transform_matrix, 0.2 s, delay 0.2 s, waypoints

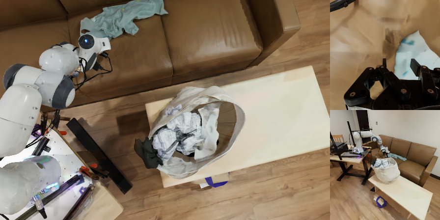R 537 404 -265, 9 26 -96, -30 93 22, 58. Camera 445 -265 1080, 10 11 -99, 73 -68 0
matrix: -0.950 -0.297 0.094 0.537 -0.265 0.929 0.259 0.404 -0.164 0.222 -0.961 -0.265; gripper: 0.058

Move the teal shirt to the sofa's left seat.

matrix: -0.945 -0.309 0.110 0.540 -0.271 0.924 0.270 0.413 -0.185 0.225 -0.957 -0.284; gripper: 0.057
